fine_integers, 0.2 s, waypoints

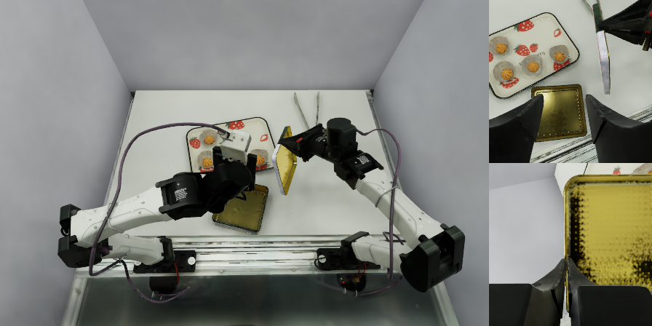R 307 -87 267, 70 57 -44, -35 -27 -90, 2. L 188 45 313, 84 -34 -42, -33 -94 11, 49. Camera -169 45 952, 50 -1 -86, -1 -100 0
30661,-8729,26724,-18614,8959,-5460,197,18835,4453,31333,24197,-3230,15131,4938

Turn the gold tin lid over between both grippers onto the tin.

30183,-7221,30724,-16882,8643,-5292,0,17305,2476,29833,24119,-2300,15752,5008
